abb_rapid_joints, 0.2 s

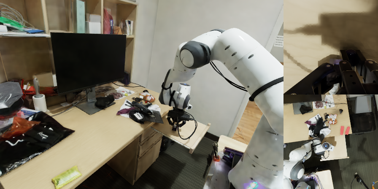R joints -9 56 -25 -113 59 156 -3, 354 415 -61, 0 0 -100, -25 97 0, 17. Camera -580 163 603, 78 47 -42, 55 -83 11
MoveAbsJ [-9.2,56.3,-25.3,-112.7,58.6,156.2,-3.3], vmax, fine, tool0;
g_MoveTo 16.7;

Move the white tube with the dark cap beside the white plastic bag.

MoveAbsJ [-6.5,51.9,-28.4,-116.1,56.7,154.2,-2.0], vmax, fine, tool0;
g_MoveTo 0.0;
